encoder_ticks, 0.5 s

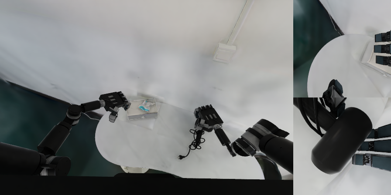R joints 138 -71 -129 41 17 -76 25, 567 -388 87, -2 -1 -100, -90 44 1, 34, tips -111 -49 141, -122 -125 124, -88 -134 128, -52 -136 121. L joints -98 -91 75 -69 127 -39 -86, 559 209 187, -16 40 -90, 97 -13 -23, 114, tips -111 42 144, -160 173 125, -135 195 128, -108 214 120. Torso joints 230. Base. Camera 42 0 996, 64 0 -77, 1 -100 2
3614,1236,580,2510,2239,1179,2328,34,-111,-49,141,-122,-125,124,-88,-134,128,-52,-136,121,930,1016,2900,1261,3493,1600,1067,114,-111,42,144,-160,173,125,-135,195,128,-108,214,120,230,0,0,2048

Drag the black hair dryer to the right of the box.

3612,1215,587,2476,2255,1218,2299,32,-111,-49,141,-122,-126,124,-88,-135,128,-52,-136,120,930,1016,2900,1261,3493,1600,1067,114,-111,42,144,-160,173,125,-135,195,128,-108,214,120,230,0,0,2048
